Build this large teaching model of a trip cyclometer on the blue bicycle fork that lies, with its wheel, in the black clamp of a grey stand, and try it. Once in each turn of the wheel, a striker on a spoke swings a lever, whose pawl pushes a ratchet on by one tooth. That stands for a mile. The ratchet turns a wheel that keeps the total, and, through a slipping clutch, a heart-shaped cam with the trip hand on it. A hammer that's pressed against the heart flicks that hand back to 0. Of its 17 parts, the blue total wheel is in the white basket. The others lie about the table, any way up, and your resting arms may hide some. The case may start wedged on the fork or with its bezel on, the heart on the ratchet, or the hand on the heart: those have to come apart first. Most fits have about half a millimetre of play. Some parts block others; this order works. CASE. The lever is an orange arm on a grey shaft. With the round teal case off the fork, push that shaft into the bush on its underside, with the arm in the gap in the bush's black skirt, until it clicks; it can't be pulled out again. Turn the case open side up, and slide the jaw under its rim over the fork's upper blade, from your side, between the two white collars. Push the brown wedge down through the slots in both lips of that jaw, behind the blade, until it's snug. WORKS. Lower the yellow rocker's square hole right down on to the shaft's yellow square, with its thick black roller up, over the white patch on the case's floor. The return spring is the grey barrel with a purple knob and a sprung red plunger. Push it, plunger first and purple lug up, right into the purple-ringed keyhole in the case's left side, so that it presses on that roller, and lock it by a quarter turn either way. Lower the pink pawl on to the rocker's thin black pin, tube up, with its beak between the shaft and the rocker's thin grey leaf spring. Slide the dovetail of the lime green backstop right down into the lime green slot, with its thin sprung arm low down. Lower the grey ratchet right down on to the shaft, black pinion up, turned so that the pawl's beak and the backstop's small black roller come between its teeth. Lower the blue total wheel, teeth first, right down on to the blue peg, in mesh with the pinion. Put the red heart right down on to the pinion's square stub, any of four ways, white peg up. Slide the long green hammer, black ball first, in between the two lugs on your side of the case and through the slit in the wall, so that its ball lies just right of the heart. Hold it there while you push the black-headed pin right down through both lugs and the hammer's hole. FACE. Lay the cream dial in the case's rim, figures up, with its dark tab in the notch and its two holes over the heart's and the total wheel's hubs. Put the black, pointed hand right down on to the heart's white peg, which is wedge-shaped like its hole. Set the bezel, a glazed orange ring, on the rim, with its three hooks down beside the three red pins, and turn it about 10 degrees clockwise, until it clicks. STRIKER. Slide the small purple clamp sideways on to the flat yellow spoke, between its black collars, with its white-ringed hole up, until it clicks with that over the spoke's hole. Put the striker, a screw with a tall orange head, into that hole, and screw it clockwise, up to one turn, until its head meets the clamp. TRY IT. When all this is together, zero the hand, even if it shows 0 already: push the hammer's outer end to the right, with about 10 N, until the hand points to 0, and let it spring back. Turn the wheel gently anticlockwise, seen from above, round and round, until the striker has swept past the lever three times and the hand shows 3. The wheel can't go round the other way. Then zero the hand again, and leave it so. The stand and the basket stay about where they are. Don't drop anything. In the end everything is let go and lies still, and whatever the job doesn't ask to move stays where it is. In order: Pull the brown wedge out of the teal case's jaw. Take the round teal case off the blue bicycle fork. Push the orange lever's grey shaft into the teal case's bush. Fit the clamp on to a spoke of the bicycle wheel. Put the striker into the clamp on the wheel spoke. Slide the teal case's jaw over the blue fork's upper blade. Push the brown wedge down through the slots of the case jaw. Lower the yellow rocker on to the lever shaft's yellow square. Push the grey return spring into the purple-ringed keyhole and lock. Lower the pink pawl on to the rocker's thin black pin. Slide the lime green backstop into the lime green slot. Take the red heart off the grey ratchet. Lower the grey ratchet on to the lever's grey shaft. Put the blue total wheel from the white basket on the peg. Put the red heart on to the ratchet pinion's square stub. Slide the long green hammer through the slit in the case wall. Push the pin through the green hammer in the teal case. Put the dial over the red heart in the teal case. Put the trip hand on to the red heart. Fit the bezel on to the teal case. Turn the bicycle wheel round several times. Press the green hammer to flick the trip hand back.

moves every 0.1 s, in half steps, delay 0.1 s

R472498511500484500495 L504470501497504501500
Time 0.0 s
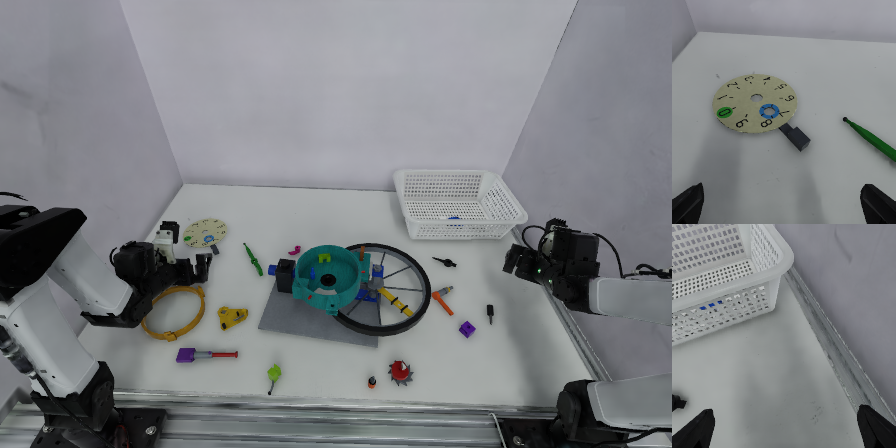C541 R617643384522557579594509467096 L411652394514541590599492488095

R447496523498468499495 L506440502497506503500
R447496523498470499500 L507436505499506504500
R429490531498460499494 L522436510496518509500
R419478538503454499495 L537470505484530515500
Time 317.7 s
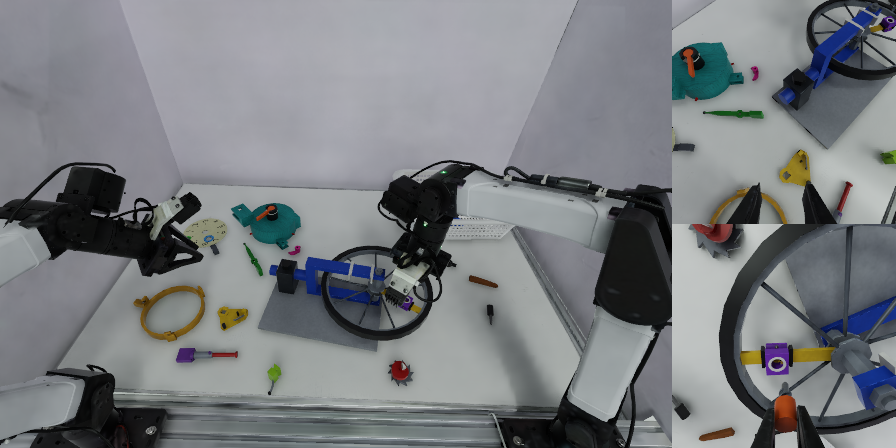C541 R544636359496600505418494557014 L435616362561568541556501417022

R505524487488500491490
R505524487490500492490
R507516488492500493490
R506504489495500496490
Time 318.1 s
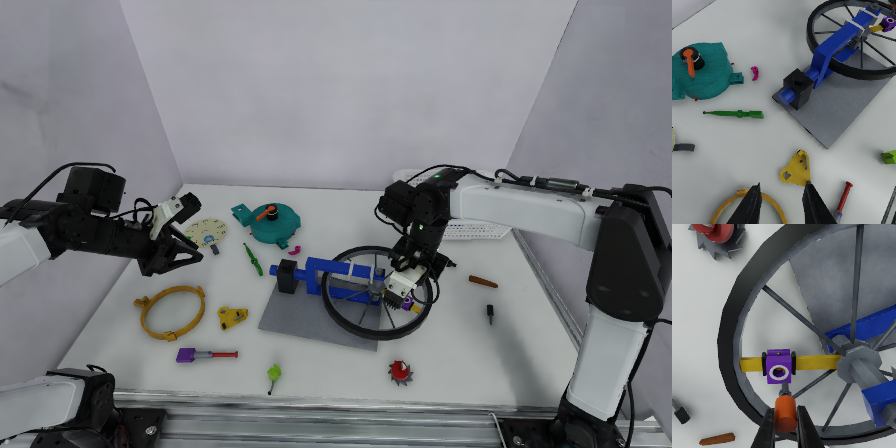C541 R544639359498600502418497557014 L435616362561568541556501417022

R507496492
R507496494
R505496498
R503496499
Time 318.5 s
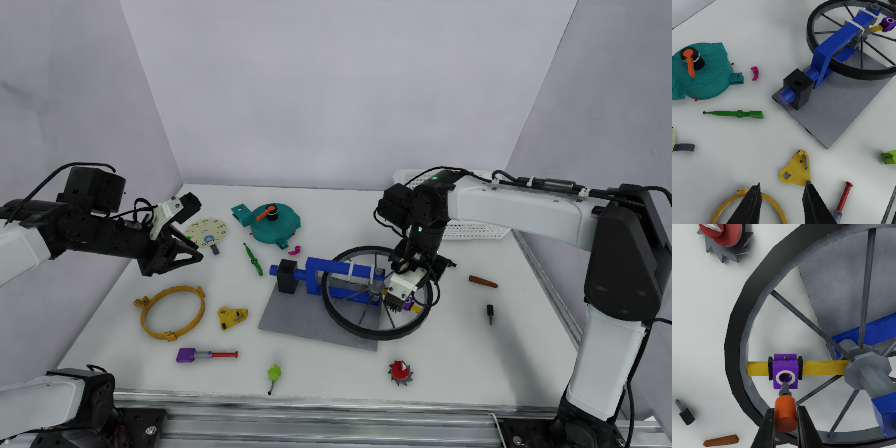C541 R545640358500600500418500557014 L435616362561568541556501417022

hold
R499496502
R499496502
R499496504
R499496502
R499496502
R499496502
R499496502
R499496502
R499498504
R499500504
R499502504
R499502504
R499506504
R497510503
R497512501
R497516503
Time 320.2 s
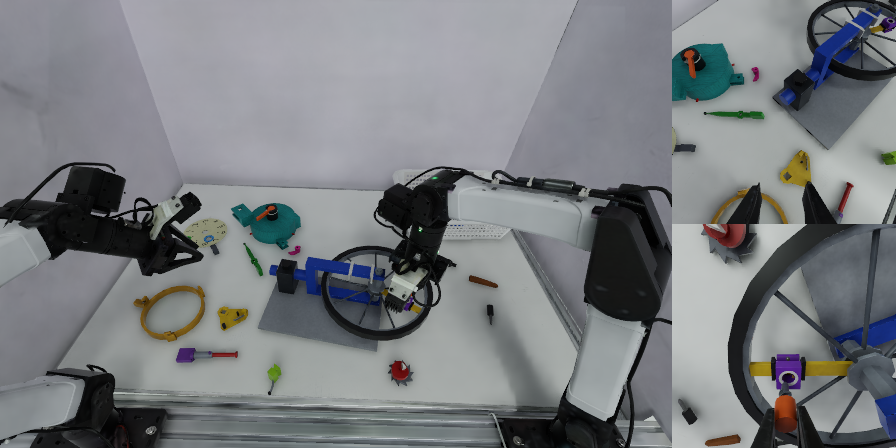C541 R545640357500600500418501557014 L435616362561568541556501417022

R497516503
R494516504
R494514504
R494514504
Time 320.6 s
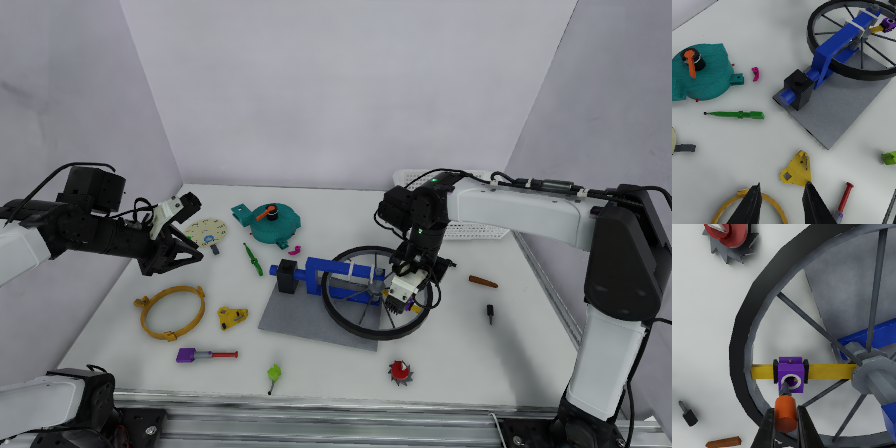C541 R545641357501600499418501557014 L435616362561568541556501417022

R496514505
R495514507
R496514505
R497514503
R497512503
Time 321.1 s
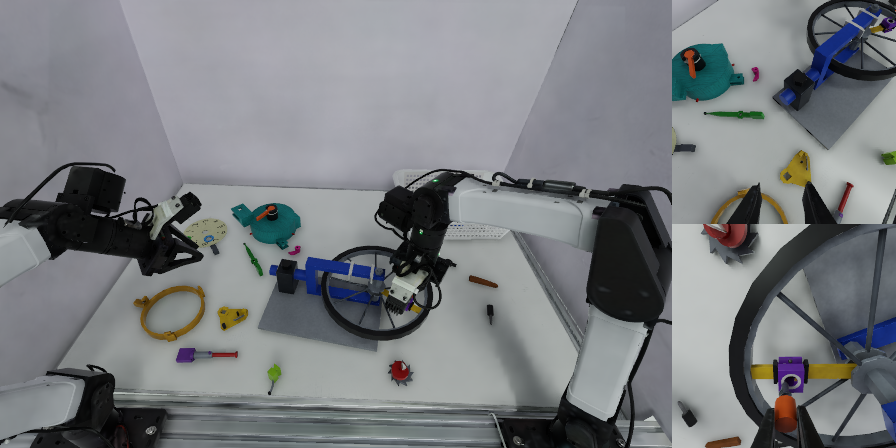C541 R545641357500600500418500557014 L435616362561568541556501417022

R497512503
R497514503
R497514503
R497512503
R496514505
R496512505
R498510506
R502506507
R500506504
R500506500
R496506499
R495506496
R493506497
R491506501
R493506506
R493506508
R496506511
R498506512
R497506507
R495506502
R495506502
R495506502
R495506502
R497506503
R496506505
R496506505
R497506503
R497506503
R497506503
R497504503
R497504503
R497504503
R497506503
R499492504
R499478504
R499478504
R499476502
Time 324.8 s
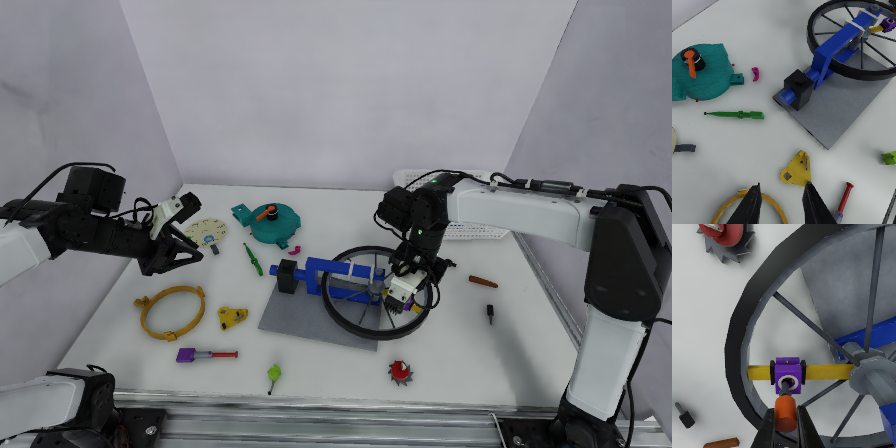C541 R545641358500600500418500557014 L435616362561568541556501417022

R503472497
R504474495
R504474495
R504474495
